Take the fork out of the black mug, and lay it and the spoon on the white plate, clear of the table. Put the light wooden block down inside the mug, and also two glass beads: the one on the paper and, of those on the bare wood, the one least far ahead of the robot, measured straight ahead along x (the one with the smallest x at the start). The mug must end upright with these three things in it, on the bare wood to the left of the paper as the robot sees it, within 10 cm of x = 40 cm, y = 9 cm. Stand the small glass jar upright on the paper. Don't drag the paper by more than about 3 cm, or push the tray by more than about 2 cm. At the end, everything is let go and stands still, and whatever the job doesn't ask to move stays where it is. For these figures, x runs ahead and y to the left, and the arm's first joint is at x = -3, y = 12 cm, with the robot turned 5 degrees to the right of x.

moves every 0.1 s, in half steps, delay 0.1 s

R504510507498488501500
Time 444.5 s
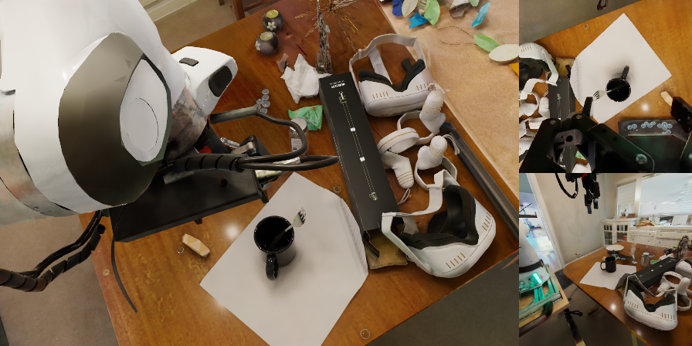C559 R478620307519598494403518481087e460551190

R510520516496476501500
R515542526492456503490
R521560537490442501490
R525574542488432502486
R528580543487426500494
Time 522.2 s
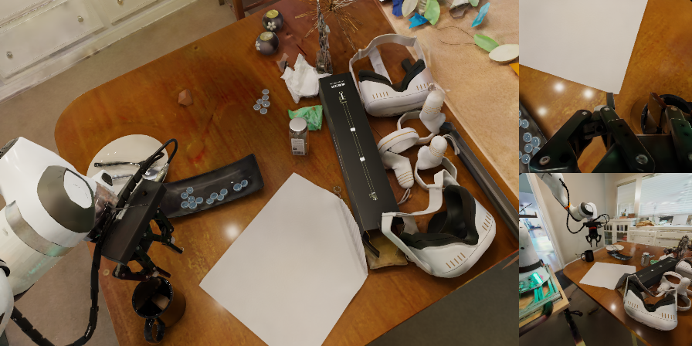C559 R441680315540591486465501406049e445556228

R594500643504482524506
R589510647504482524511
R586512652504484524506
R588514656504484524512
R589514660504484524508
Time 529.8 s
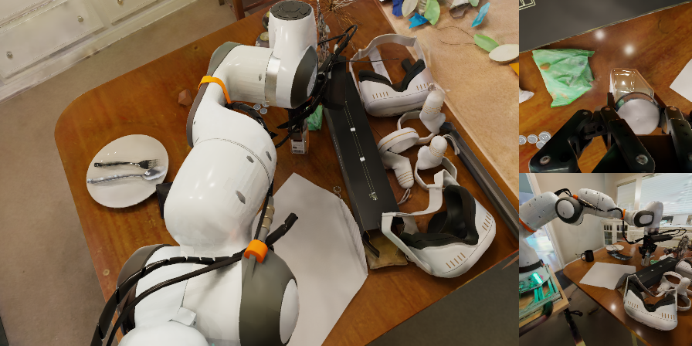C559 R498701396500600500488500401043e470618279

R501408496
R501414496
R502428493
R501452491
R501468489
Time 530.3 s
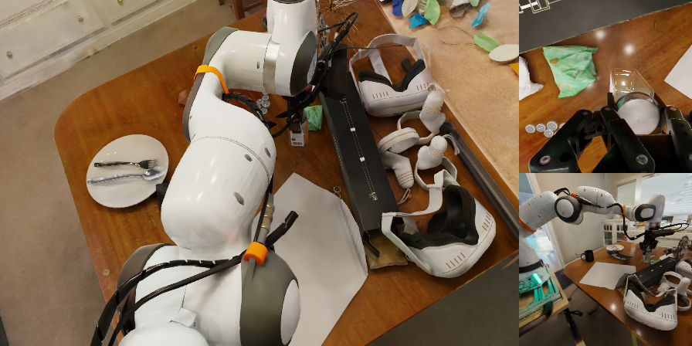C559 R498692397499600501488501401043e471617279

R501474489
R501474489
R501474491
R501478491
R502486493
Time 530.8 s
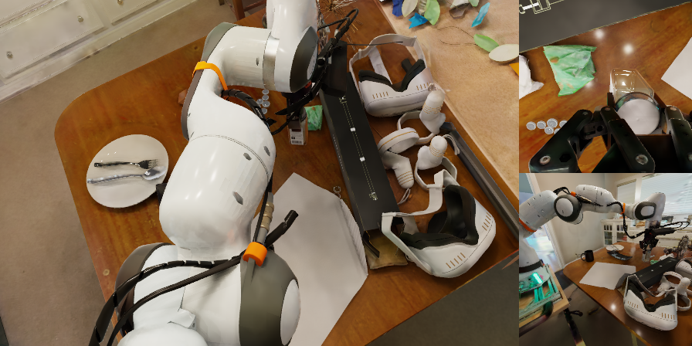C559 R498690396499600500488500401043e471616279

R502496493
R502506493
R501508496
R499506498
hold
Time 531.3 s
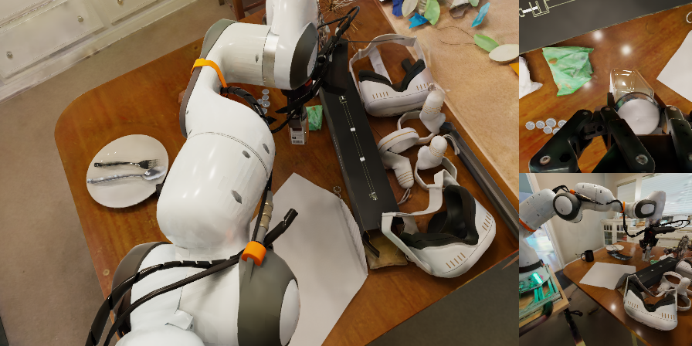C559 R499689395500600499488499401043e471615279

hold
R499498504
R499498504
R501500504
R501502504
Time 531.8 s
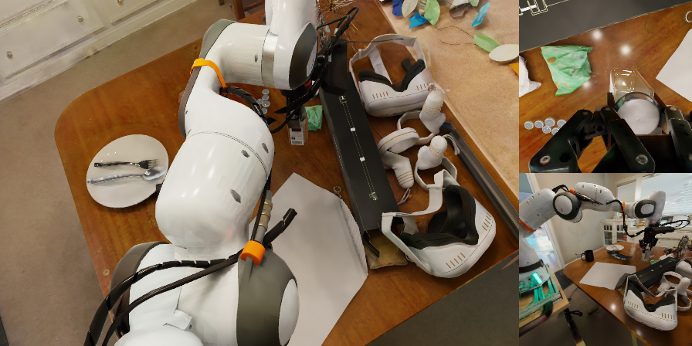C559 R498689395500600499488499401043e471614279

R503502503
hold
hold
hold
hold
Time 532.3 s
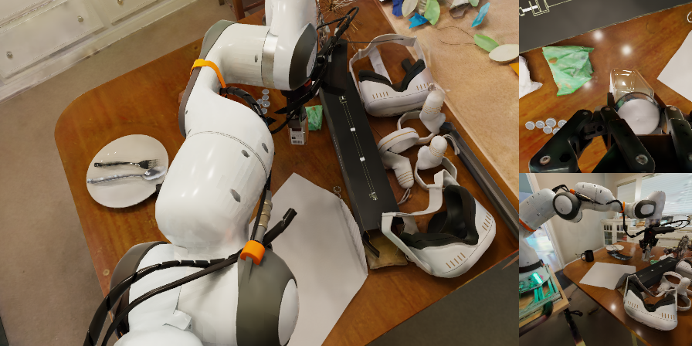C559 R499689395500600500488500401043e470612278

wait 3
R499492484
R497484467
R494488434
R492490427
R488498392
R487510358497494503490
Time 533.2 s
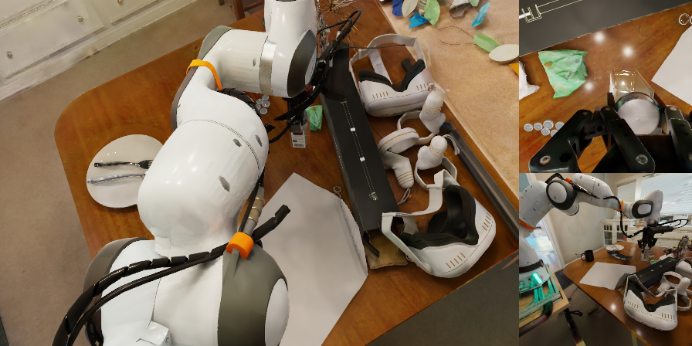C559 R499688391501600501486501401043e468601275

R486522329497494503490
R482536307493494504490
R476562284489494504490
R475586297485494505490
R476588326487494505490
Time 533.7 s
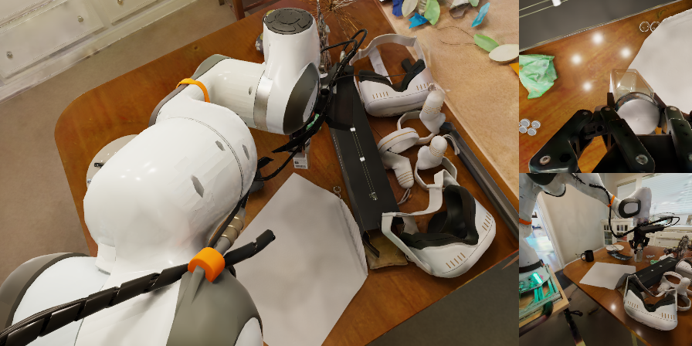C559 R499690367501600502486502401043e465579262

R482568392494494502490
R489540449500494500490
R493522486503494501490
R497514503504494501490
R499508509503494501490
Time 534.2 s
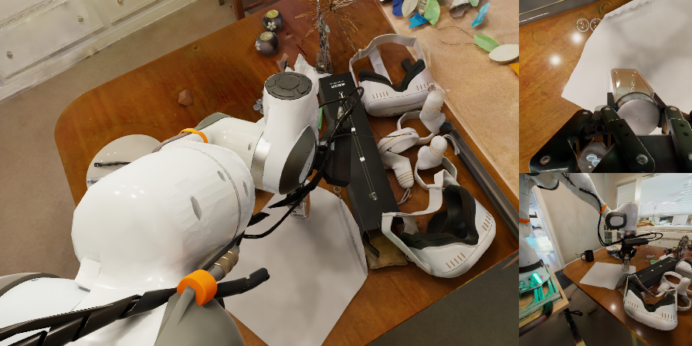C559 R496700352500600499487499401043e464573256

R499506509503494501490
R499506509
R499506509
R499506509
R499506509
R499506509
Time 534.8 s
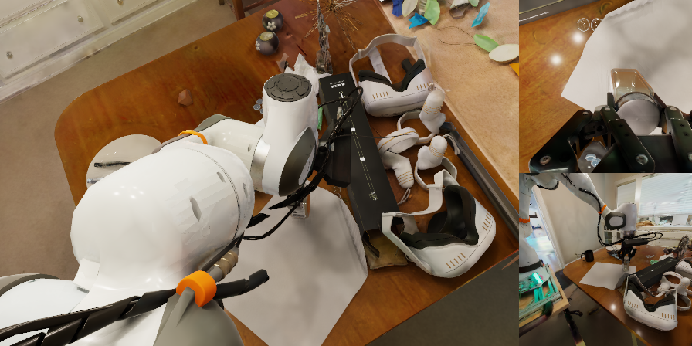C559 R496700352501600499488499401043e464573256

R499506509
R499506509
R499506509
R499506509
R499506509
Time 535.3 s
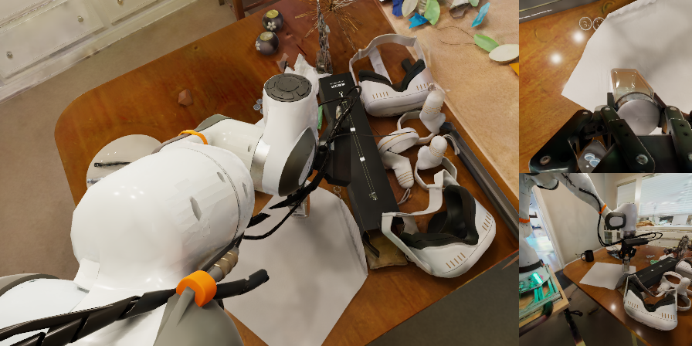C559 R496700353500600500490500401043e464573256

R500506506
R500506506
R500506506500500500521
R500506506500500500521
R500504506500500500521
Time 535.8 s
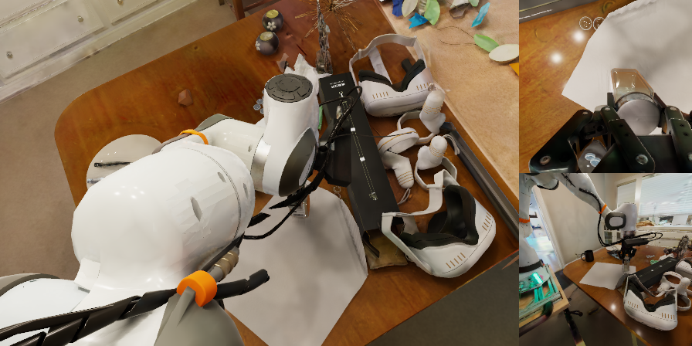C559 R496701353500600500490500401046e464573256

R500502506500500500515
R504496505500500500506
R506490504
R505460502
R503434501
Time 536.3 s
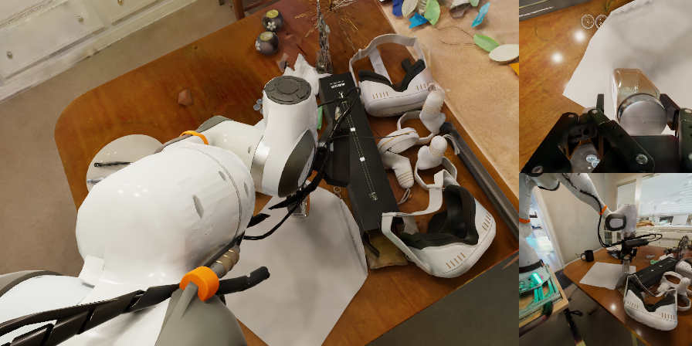C559 R497701354500600501490501401064e464573256

R498398494
R498370488
R498352482
R501346478
R502390474493502498500
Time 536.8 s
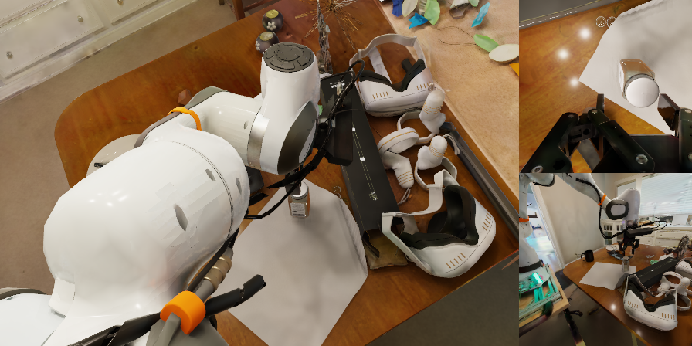C559 R496681357498600503491503400064e463569251

R502436474492504496500
R504478473492504496500
R504500475492504496500
R503504478492504496500
R503502478492504496500
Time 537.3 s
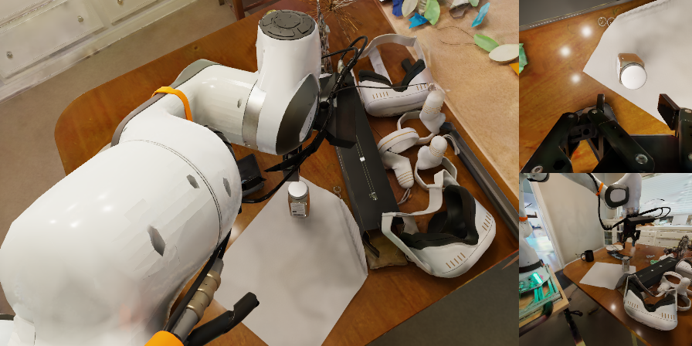C559 R496673356498600502491502400064e463565247

R502502482494504496500
R500500487
R497498491
R496498493
R496496495
